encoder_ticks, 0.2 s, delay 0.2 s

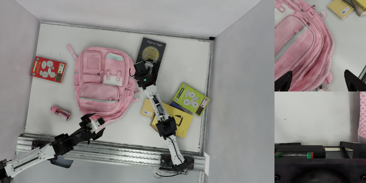R joints 28 156 144 -65 11 38, 514 -156 15, 28 -6 -96, 18 98 -1, 86. L joints -61 82 53 -24 -10 -5, 209 87 140, 44 -44 -78, -77 -63 -8, 96. Camera 357 -126 1174, 4 1 -100, 10 -99 -1
2371,3819,3682,1314,2171,2478,86,1357,2979,2656,1777,1939,1992,96

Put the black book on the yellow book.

2368,3872,3767,1359,2282,2530,86,1357,2979,2656,1777,1939,1992,96
